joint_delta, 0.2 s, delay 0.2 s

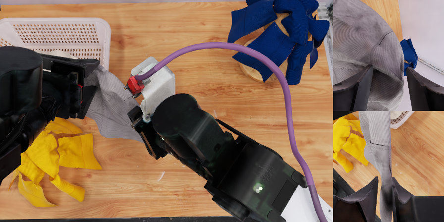R joints 52 91 98 -41 3 12, 274 45 320, 54 63 -56, 67 -72 -16, 20. L joints -26 83 100 -59 -12 -95, 354 139 359, 74 -12 -66, 63 -20 75, 51. Camera 149 1 823, 28 0 -96, -2 -100 0

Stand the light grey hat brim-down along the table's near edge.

R499500499499505499480 L500501500501500501486
